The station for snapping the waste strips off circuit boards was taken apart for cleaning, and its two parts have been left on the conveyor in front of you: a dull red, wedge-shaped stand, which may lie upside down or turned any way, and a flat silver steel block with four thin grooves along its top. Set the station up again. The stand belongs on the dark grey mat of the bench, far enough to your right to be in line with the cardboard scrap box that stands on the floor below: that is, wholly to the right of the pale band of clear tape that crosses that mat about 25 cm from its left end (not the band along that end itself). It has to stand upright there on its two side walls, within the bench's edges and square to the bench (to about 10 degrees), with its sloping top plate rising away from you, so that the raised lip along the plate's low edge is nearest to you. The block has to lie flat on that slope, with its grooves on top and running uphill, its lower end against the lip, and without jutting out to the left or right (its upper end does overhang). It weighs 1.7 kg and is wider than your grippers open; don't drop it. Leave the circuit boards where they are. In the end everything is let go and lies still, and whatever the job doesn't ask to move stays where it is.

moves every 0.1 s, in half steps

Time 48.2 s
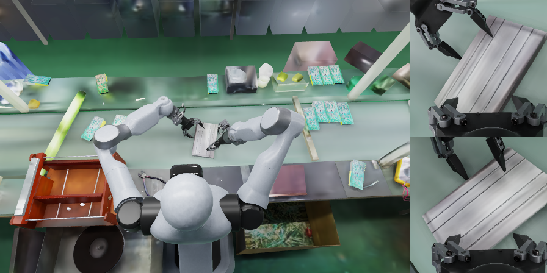C561 R509810404457588520569518570090e570665355 L492805423560579490427549453090e393720363

R460484498502494508500 L543470491500502488500
R460484498502494508500 L545470490500502488500
R460484498502494508500 L545470490500502488500
R460484498502494508500 L545470490500504488500
R460484498501494509500 L545470490500504488500
R460484498502494508500 L545470490500504488500
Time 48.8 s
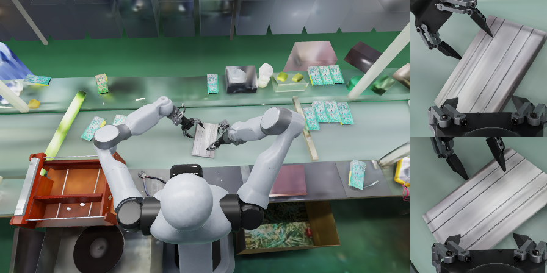C561 R509810404457588520569518570090e570665355 L492805423560579490427549453090e393720363

R460484498503494510500 L545470490500502488500
R460484498503494510500 L545470490500502488500
R460484498503494510500 L545470490500504488500
R460484498502494508500 L545470490500504488500
R460484498502494508500 L545470490500504488500
R460484498501494509500 L545470490500502488500
R456476504503496510500 L550466490501504486500
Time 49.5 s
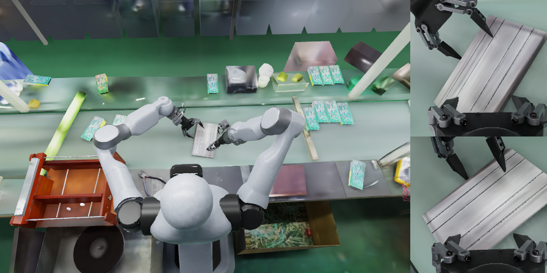C561 R509810404457588520569518570090e570665355 L492805423560579490427549453090e393720363

R455470510506496510500 L553462488501504486500
R453466511506494510500 L555456487500504484500
R453462511507494512500 L558452488500504484500
R452458509507494512500 L558446488500504484500
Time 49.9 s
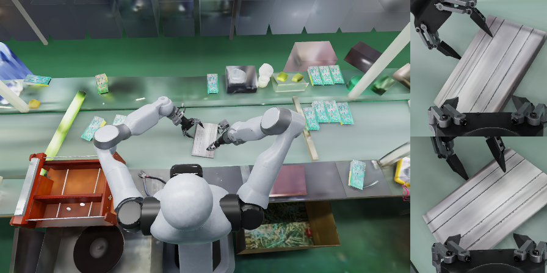C561 R509809404457588520569518570090e570665354 L492805423560580490426549454090e393720363

R451454512504494511500 L558442488500504484500
R454448512504494511500 L559434487500504484500
R454444512506494510500 L559428490502504483500
R454446512507494512500 L559426490502504483500
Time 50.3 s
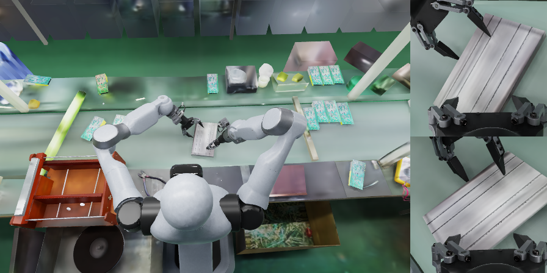C561 R509805404457588520568518571090e571662352 L492802422559580490426549454090e393719362

R455448510506494510500 L560426489502502483500
R457454509506496510500 L560430489500502484500
R457456509506496510500e508490486 L561434490499504482500
R457464509506494510500 L561440490501504481500
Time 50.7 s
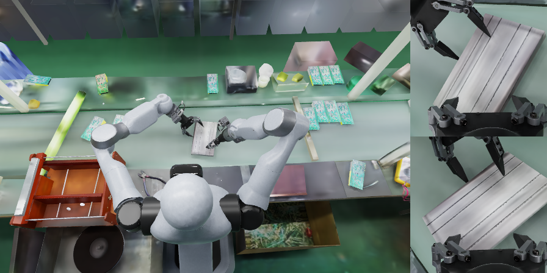C561 R508803404457588520568518571090e571661351 L492799422559580489426548453090e392717362

R458466510506494510500 L562444492501504481500
R458468510506494510500 L562446492502504483500
R457468509504496511500 L562446492502504483500
R457468509504496511500 L562446492502504483500
R457470509506494510500 L562446492502504483500
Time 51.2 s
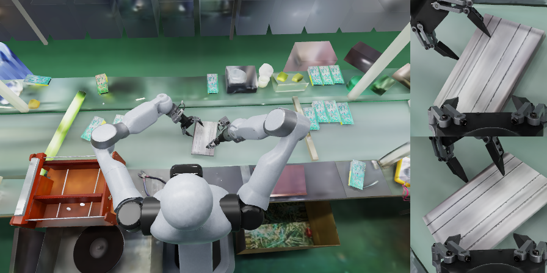C561 R509802404456588520569518571090e572661350 L492799422559580489426548453090e392717362

R457470509506494510500 L562446492502504483500
R458470510506494510500 L562446492502504483500
R463468507504494511500 L570444490502502483500
R467468507504492511500 L578444487501502481500
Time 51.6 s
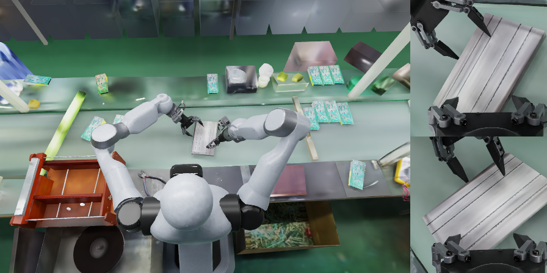C561 R509802404456588520568518571090e573661350 L492799422559580490426548452090e392717362

R479468503504492511500 L590442483502502480500
R487468501506492510500 L599440480502502480500
R497468499504490511500 L609438477501502481500
R502468499504490511500 L611438476501502481500
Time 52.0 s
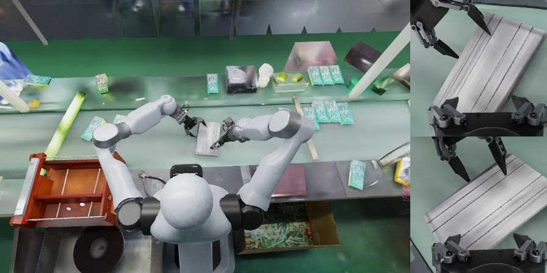C561 R515802403456588518565518573090e576661348 L498799421559580491427548451090e394717363

R507470500504490511500 L613436477502500480500
R507470500506490510500 L613434477502500480500
R508470498506490510500e534502476 L614434474502502480500
R508470498504490511500e536502475 L612434475502502480500
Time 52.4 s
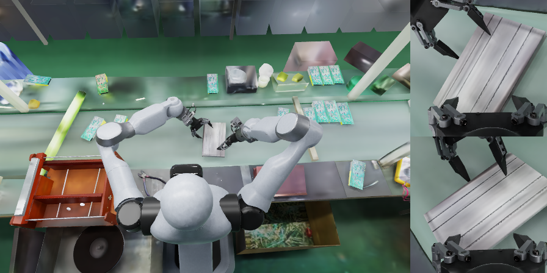C561 R525801401455588517563518576090e581661344 L507798419559580493429548449090e397716365

R508472498502490512500 L611434476502502480500
R508472498503490510500 L611434476501502478500
R508472498506490510500 L609432477500502477500
R508470498506490510500 L607432478499500475500
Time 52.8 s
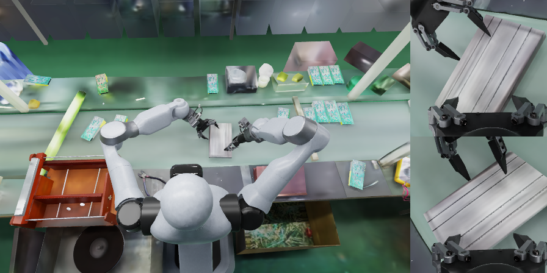C561 R535801400454588515560517578090e586661340 L516797417561579494431550448090e401717367

R507470496504490511500 L606432476501500474500
R507470496504490511500 L603432475502502476500
R505468497504490511500 L603430475502502476500
R505468497503490510500e526502473 L602430476502502476500
